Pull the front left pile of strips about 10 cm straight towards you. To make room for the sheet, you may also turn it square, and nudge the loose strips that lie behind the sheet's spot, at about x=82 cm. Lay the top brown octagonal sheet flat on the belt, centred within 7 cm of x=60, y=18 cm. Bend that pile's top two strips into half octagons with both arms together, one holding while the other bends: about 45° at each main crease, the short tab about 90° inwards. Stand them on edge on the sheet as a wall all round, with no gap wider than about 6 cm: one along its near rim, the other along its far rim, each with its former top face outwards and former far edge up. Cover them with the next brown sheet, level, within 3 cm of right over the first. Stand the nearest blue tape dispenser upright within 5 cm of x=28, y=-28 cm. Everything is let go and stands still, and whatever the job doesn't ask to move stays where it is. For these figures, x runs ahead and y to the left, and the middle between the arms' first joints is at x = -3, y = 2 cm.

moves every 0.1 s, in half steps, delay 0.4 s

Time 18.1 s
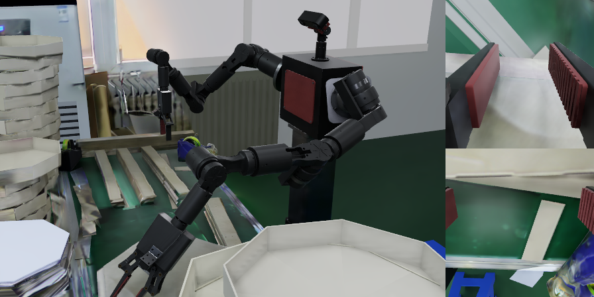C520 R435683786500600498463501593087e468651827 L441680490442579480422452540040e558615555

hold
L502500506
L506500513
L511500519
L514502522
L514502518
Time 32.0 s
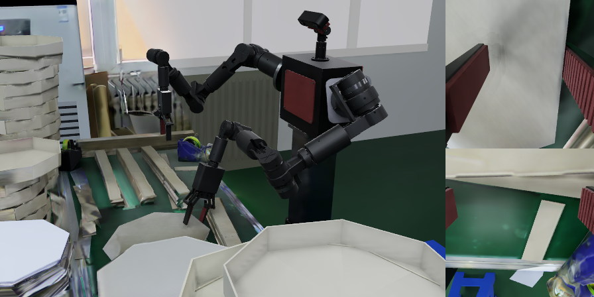C520 R435683786500600498463501593087e468651827 L472719654470593480578536551056e537639602

hold
L509466507
L518432512
L530426483504488500480
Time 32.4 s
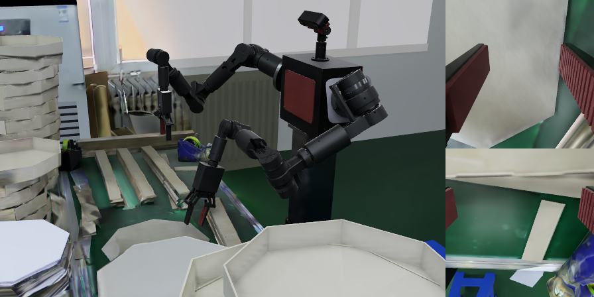C520 R435683786500600498463501593087e468651827 L473718655470593481577536552056e537639602

L538434447511476500480
L541438428511470500485
L542440425511468500500
L542440427511470500500
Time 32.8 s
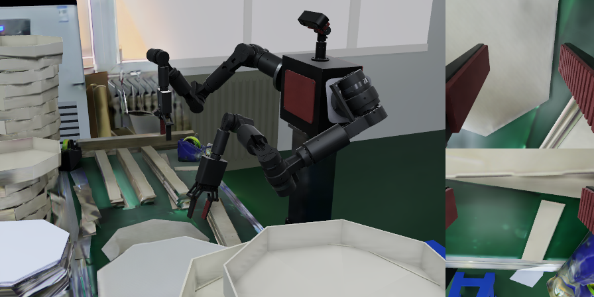C520 R435683786500600498463501593087e468651827 L477708656470594481576535555052e537637600

L542438425511470500500
L523464457507482501500
L505488487
hold
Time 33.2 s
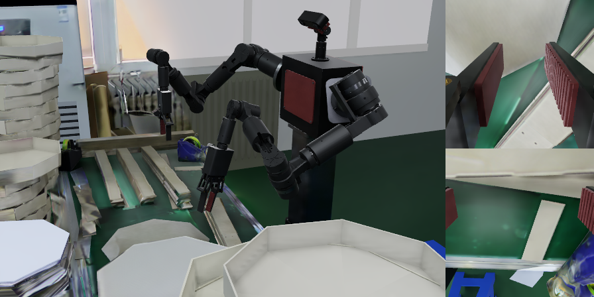C520 R435683786500600498463501593087e468651827 L486696640475595482561530573034e540636590

hold
hold
L502502499e500500500
L503504497502494499500e503502497
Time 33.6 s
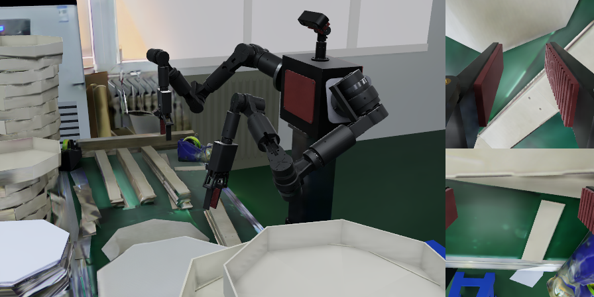C520 R435683786500600498463501593087e468651827 L488691635476596483555528579034e543636585

L504504494504486500500e505504496
L506506489507478501500e509506492
L509508485509472500500e513508490
L510512483511468500500e514510487
L511512480511462500500e518512486
L513514475511456500500e521512484
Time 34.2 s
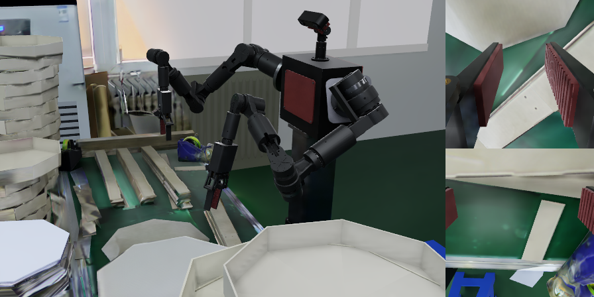C520 R435683786500600498463501593087e468651827 L489692634477596484549526583034e544636584

L515514474513452501500e524514481
L518516471513448501500e528514479
L519518468513446499500e528514479
L521518467513444499500e530514478
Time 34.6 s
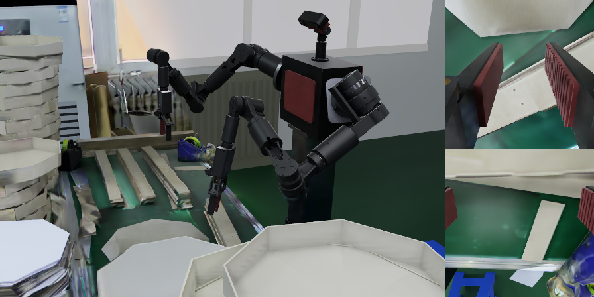C520 R435683786500600498463501593087e468651827 L491694630481597486521518596034e548639581

L520516465513440499500e532514478
L521516463513438499500e534514479
L523516462513438499500e536514478
L524516461511436500500e536512478
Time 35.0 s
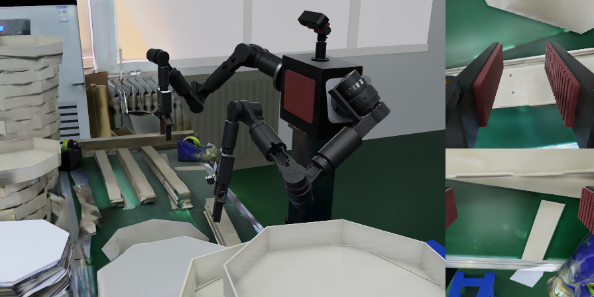C520 R435683786500600498463501593087e468651827 L495698624486598489480508598034e553642577

L524516461510436498500e534510479
L523516462510438498500e535508480
L523514462508440499500e533508481
L524512461507440497500e533508481
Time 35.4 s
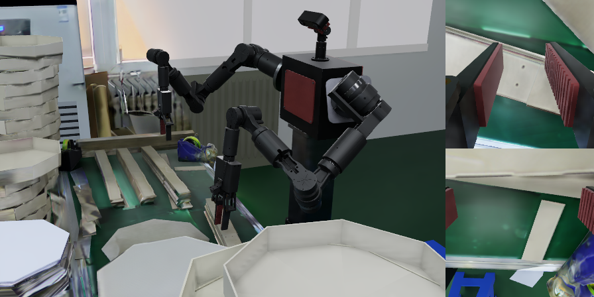C520 R435683786500600498463501593087e468651827 L499700617490599493443500582034e559644574

L523512464507442497500e532506484
L522510464506446498500e530504485
L521510467505450496500e529504485
L520508470503454497500e527502486
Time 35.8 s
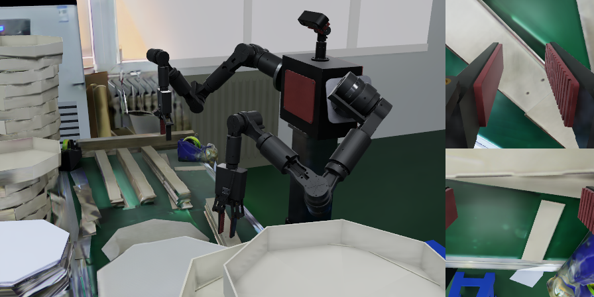C520 R435683786500600498463501593087e468651827 L504703609494600496409496542034e567646569

L519508472504458498500e525502487
L517506475504464498500e524502490
L515506478501470497500e518502492
L512504482501476497500e513500494
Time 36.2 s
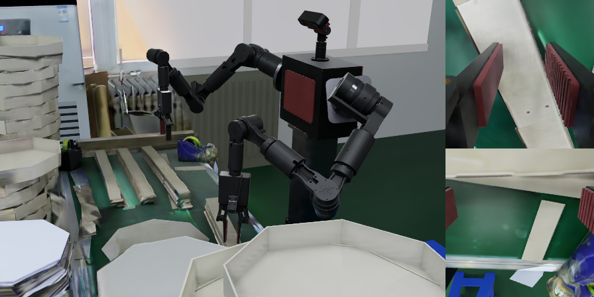C520 R435683786500600498463501593087e468651827 L507705603497600498400497509034e572647567

L508502488502482499500e511500495
L505500491500490500500e507500497
L503500497e502500499
hold
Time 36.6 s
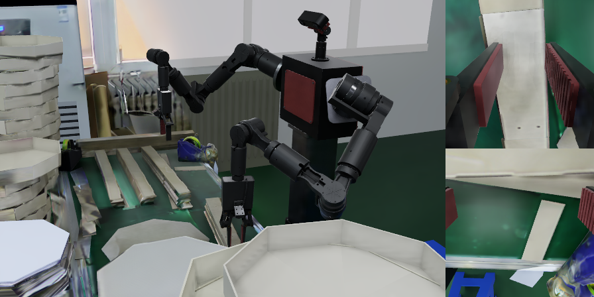C520 R435683786500600498463501593087e468651827 L510706598498600500401498483034e576647565

hold
hold
hold
R513486479495488498460
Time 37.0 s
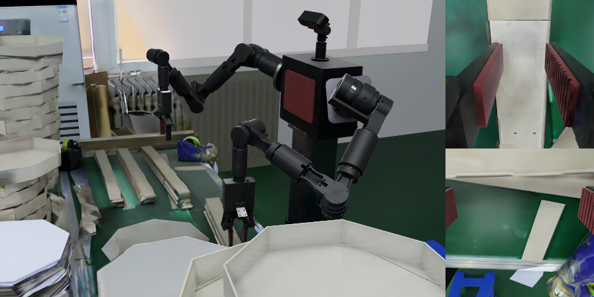C520 R435683786500600498463501593087e468651827 L511706597499600500403499477034e577647564

R527470456489474494460
R532462447483468492464
R531462445481468491483e480476500
R519478468489482494500e486482513
R506492493497494499500
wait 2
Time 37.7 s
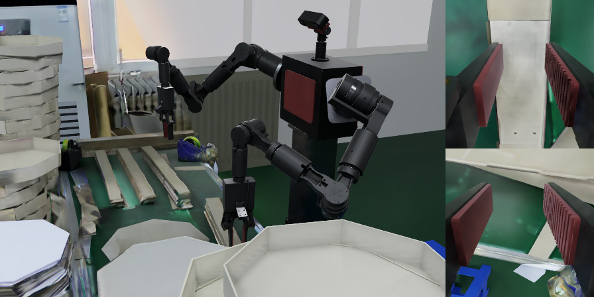C520 R441676776506599488446513583038e466649824 L511706597499600500403499477034e577647564

R500502496498498501500e501502502
R505510482496492500500e504506505
R513524466492486497500e509510507
R523534448486478493500e514514511
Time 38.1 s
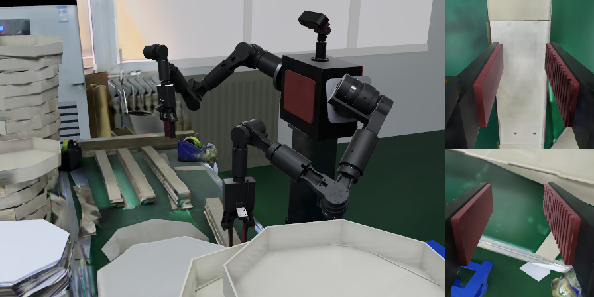C520 R441675775507599487444514581040e465647825 L511706597499600500403499477034e577647564

R536544432481472491500e518518516
R554550418477468488500e523522518
R570552406471468484500e527524521
R589548398464468478500e531526526
